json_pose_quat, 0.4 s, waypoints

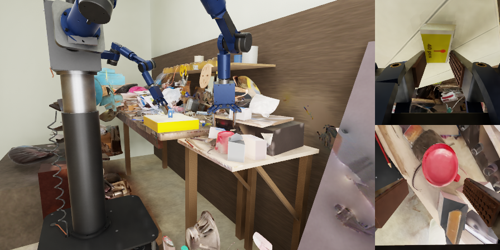R 481 -390 91, 19 21 -96, 85 -53 5, 74. L 452 183 80, 37 -35 -86, 68 73 -1, 34. Camera -75 -1147 261, 44 88 -18, 89 -45 0
{"right": {"position": [0.481, -0.390, 0.091], "rotation": [0.046, -0.864, -0.483, -0.138], "gripper": 0.074}, "left": {"position": [0.452, 0.183, 0.080], "rotation": [0.247, 0.351, 0.898, -0.100], "gripper": 0.034}}

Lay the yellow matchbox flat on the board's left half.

{"right": {"gripper": 0.075}, "left": {"position": [0.451, 0.183, 0.078], "rotation": [0.248, 0.351, 0.898, -0.099], "gripper": 0.056}}
